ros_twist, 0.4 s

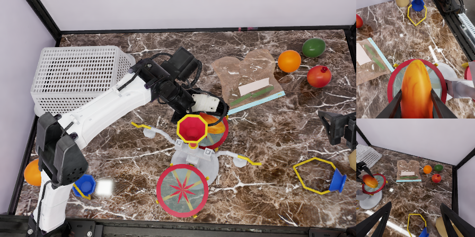R 269 -310 293, 77 27 -58, 33 -94 0, 95. L 302 -14 138, -20 -58 -79, -96 29 2, 42. Camera -6 -5 850, 41 8 -91, 4 -100 -7

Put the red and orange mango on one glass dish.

right_twist: {linear: {x: 0.000, y: 0.000, z: 0.000}, angular: {x: 0.00, y: 0.00, z: 0.00}}
right_gripper: {position: 0.095}
left_twist: {linear: {x: 0.001, y: 0.001, z: 0.001}, angular: {x: 0.00, y: 0.00, z: 0.00}}
left_gripper: {position: 0.031}
